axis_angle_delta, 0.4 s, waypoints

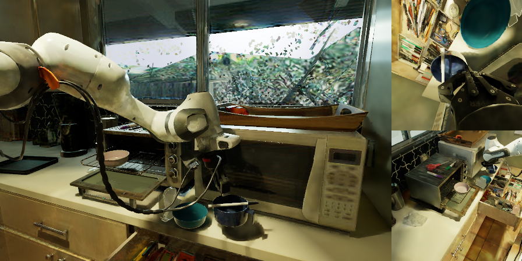R 651 -369 91, 7 -23 -97, 77 63 -10, 4. Camera 32 -610 437, 86 48 -18, 49 -87 -1

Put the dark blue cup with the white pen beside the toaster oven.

position: 0.2 -0.1 0.3; rotation: 0.42 0.77 0.48 1.5; gripper: 0.0
